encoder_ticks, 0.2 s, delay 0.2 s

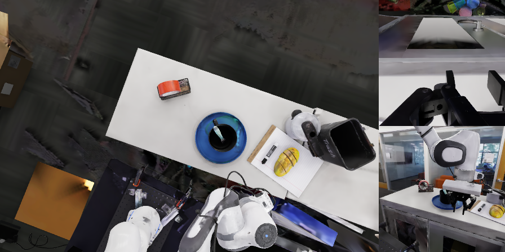R joints -62 -2 20 -144 7 142 -58, 350 -304 75, 6 6 -100, -13 99 5, 42. Camera 487 -8 1003, 4 2 -100, 44 -90 0
1337,2029,2274,412,2131,3668,1393,42

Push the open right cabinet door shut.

1336,1957,2276,393,2087,3620,1448,88
